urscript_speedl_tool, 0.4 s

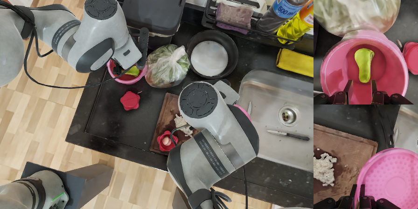R 172 724 78, 30 96 -1, 95 -30 -2, 8. L -121 778 302, 0 100 0, -10 0 -99, 32. Camera 867, 0 98 19, 100 0 0

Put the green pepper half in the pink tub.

speedl(in_tool([0.000, 0.000, 0.000, 0.00, 0.00, 0.00]), a=5) # right
rq_move(255) # right
speedl(in_tool([-0.021, 0.001, -0.107, 0.00, 0.00, 0.00]), a=5) # left
rq_move(163) # left
